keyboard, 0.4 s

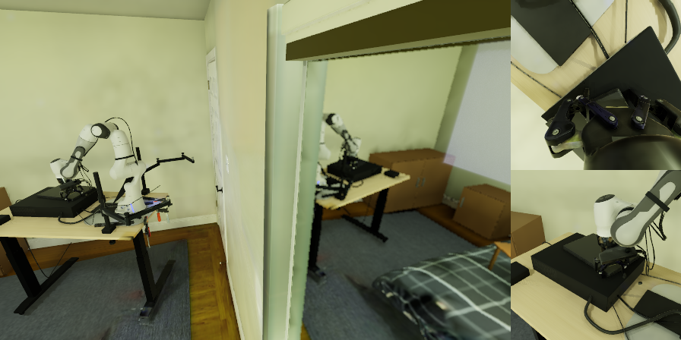R -1430 917 1696, 9 99 11, -67 14 -73, 84. Camera 999, 0 37 93, 100 0 0

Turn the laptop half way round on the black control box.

> d5 r3 w15 q1
